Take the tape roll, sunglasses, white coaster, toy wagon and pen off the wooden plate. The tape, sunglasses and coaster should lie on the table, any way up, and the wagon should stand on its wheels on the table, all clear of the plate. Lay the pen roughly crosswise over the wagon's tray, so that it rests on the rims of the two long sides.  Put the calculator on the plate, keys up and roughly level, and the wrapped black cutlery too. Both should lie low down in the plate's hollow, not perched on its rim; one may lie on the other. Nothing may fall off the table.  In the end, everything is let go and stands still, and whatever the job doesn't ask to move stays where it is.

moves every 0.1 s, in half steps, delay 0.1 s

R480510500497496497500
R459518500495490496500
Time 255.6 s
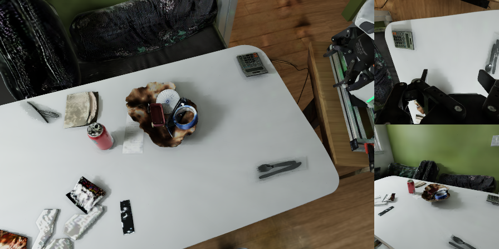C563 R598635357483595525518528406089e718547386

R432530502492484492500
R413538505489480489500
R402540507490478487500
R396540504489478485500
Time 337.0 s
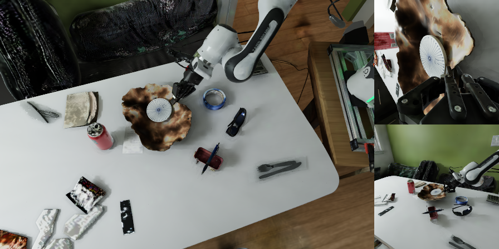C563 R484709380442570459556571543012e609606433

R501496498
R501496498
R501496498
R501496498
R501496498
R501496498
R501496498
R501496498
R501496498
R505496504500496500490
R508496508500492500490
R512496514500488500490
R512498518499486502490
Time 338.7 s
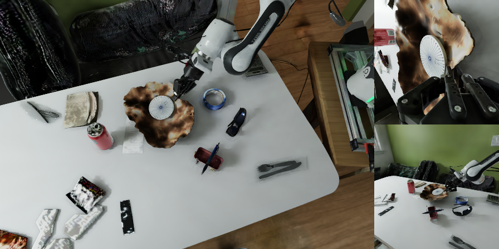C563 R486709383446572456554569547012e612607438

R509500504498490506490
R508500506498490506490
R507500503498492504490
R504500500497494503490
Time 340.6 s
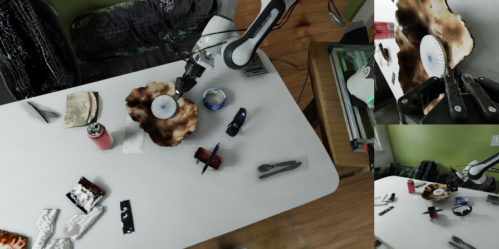C563 R487709385449570451550571549012e615611443

R499500497502500501509
R500500500502500501509
R506510502
R511518505
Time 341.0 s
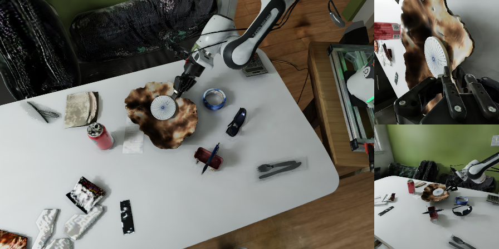C563 R486707384447569451549572549020e615611443

R511516505
R509514504
R507514503
R507510503
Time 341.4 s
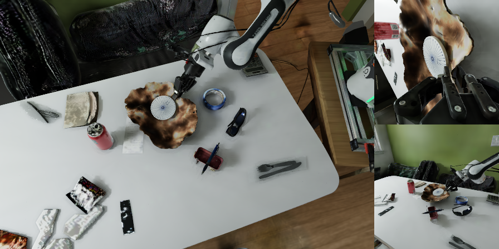C563 R486708384448570451549572549020e615611443

R505506504
R511490511
R517476516
R508456508
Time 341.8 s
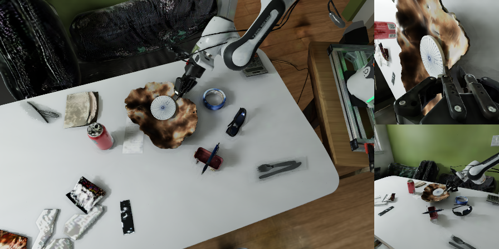C563 R487709385448570451550571550020e615611442

R500438494
R481444468510500491500
R465456444520498484500
R464470441520498483500
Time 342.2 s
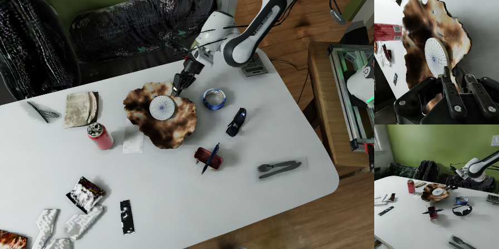C563 R485704385448571453549570552021e614607440

R449482435528500479500
R439492438532502476500
R447500456529502477500
R446502462528504479480
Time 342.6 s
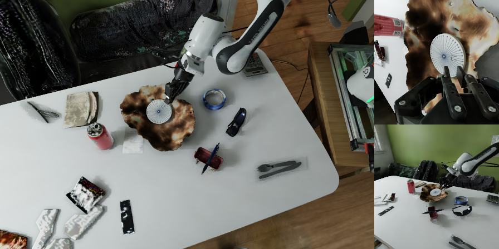C563 R479701374455581462552559562021e606600426

R453506472526504480480
R460512481521504481483
R468516484518504484493
R476518490512506486500
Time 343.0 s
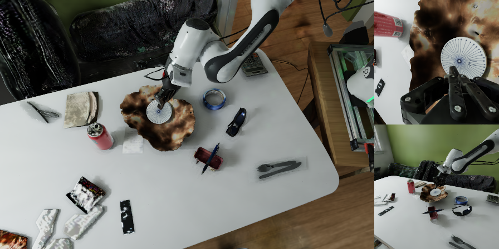C563 R471699367460588473554546570000e601599412

R482522492510506487500
R487528495508506486500
R488530493505504487500
R488534493505504487500
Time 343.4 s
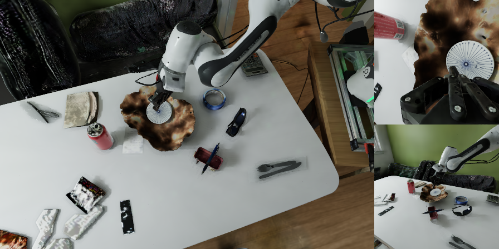C563 R468698365463591480556539573000e599601404

R489534491505504489500
R490536492505506489500
R495536496502506490500
R499536502499506491500
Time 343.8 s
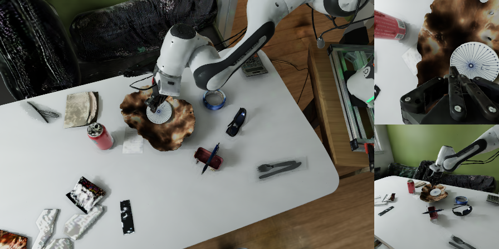C563 R466698363465592483556535575000e598603400

R503536508498506490500
R506536511498506490500
R509534510498504490500
R508534506497504492500
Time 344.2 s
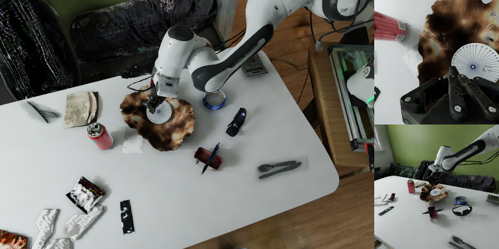C563 R465698363465592484557534575000e597605399

R507528503496504494500
R505520498497502497500
R502508496
R500498494
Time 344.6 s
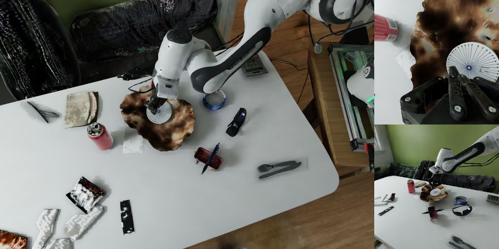C563 R466703364467593484559533574000e597607399

R500492494
R502492496
R503496499
hold
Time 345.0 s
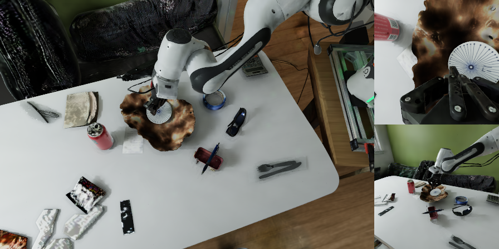C563 R465702363467593484559534573000e597608398

R503500503
R503500503
R503500503
R503500503
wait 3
R504500500
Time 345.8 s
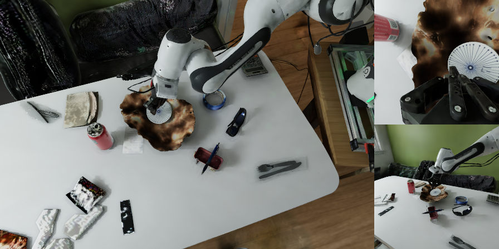C563 R465702363467593484559534573000e597608398

R503500497
R496512488501496498500
R488524478503492499500
R481532468504488500500
R471536466504488502500
R467536469503490503500
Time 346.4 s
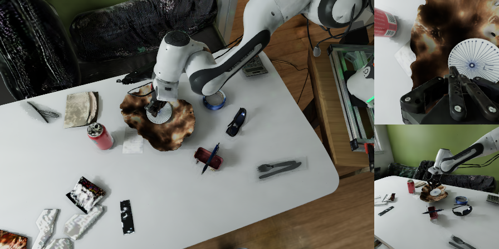C563 R466704361470594484558531575000e596610396

R466532477503492503500
R469530487500494504500
R471526492500496504500
R476524496
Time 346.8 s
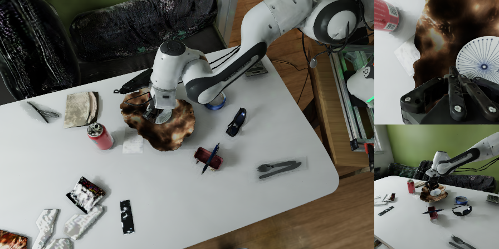C563 R464708357471594484555530578000e596618391

R479524498
R482522497
R484518498
R486514496
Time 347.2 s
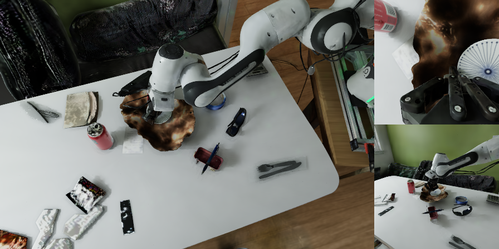C563 R463711357471594485555530578000e596624388

R488508497
R490506498
R490502498
R490502498
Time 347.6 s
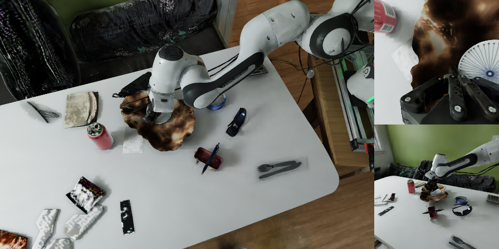C563 R462712357471594484555530578000e596627386

R490500498
R490498502
R491494505
R492492508
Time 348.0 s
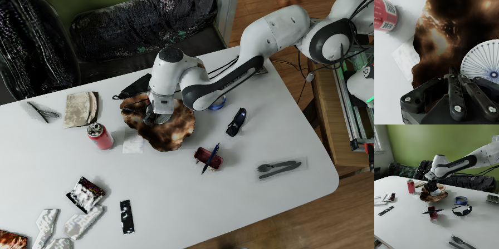C563 R462713356470594484554531579000e597630384

R496494505
hold
hold
hold
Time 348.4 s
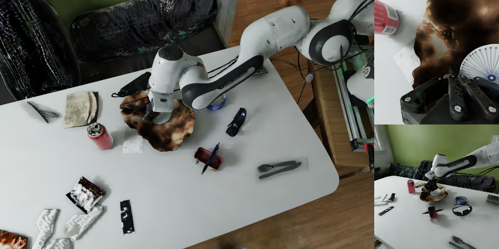C563 R461712357469594484554531578000e597631384

hold
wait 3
R506500507
R510500513
R516500520
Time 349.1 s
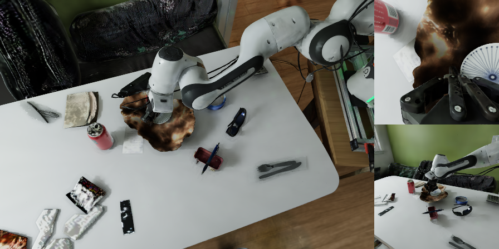C563 R461713357469594484554531579000e597630384

R516496524
R521496528
R524496530
R528496527
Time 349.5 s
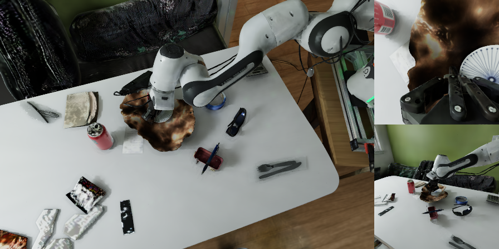C563 R462713359469594483553532578000e596627388

R530496528
R530496526
R530496526
R527496524
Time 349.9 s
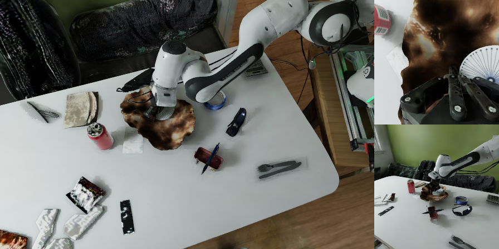C563 R464713362470594482553532578000e596621393

R525496523
R525496523
R524496521
R521496517
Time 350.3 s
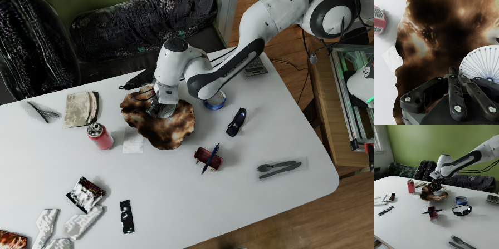C563 R466713364470594482553532578000e596618397

R518496514
R515496511
R513496510
R516498504
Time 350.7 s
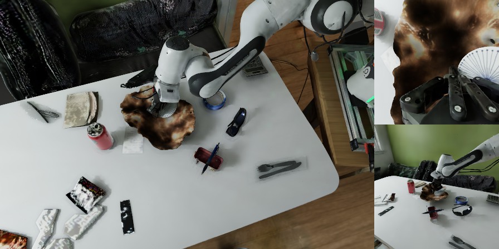C563 R466712366469594483554532578000e596616398

R519506497
R520512489
R516516487
R508512490
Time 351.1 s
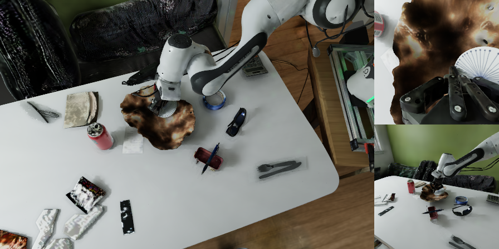C563 R467711367469594484554532578000e596613400

R501506498
R497504501
R497502503
R497502503
R497502503
R497502501
R497502501
R497502501
R497502501
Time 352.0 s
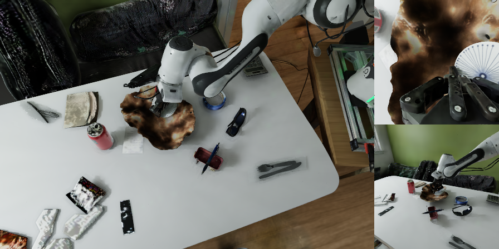C563 R468712366469594484554531579000e596612400

R497502501
R497502501
R500502504
R504504506
R507504509
R511504511
R511504511
R511504511
R511504509
R512504507
R512504507
R512504507
R512504507
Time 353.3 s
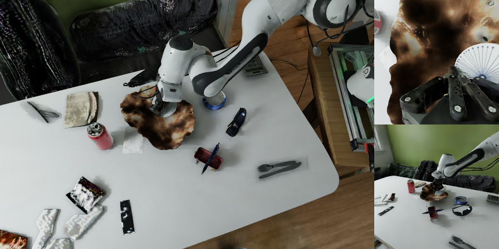C563 R468712367469594484554531578000e597612400

R513504505
R512504503
R511506500
R507506499
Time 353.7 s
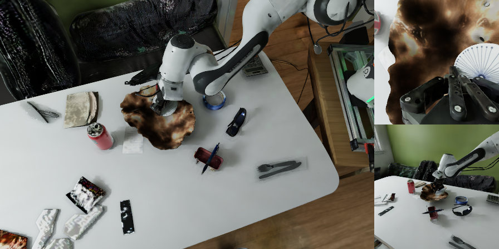C563 R469712368469594484554531578000e597611402

R506506496
R506506496
R506506496
R506506496
R506506496
R504506495
R504506495
R504506495
R504506495
R504500495
R504496495
R503490497
R503484497
